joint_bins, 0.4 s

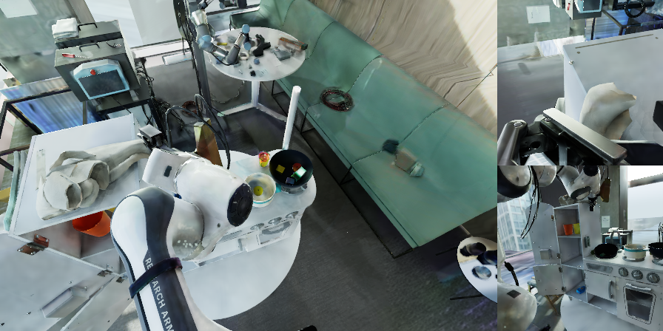R joints 12 -3 -6 -99 60 153 -148, 730 102 823, 82 47 -32, -36 -1 -93, 88. Camera 298 -18 1284, 53 -19 -82, -33 -94 0

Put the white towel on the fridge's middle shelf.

127 128 128 129 127 125 129 125
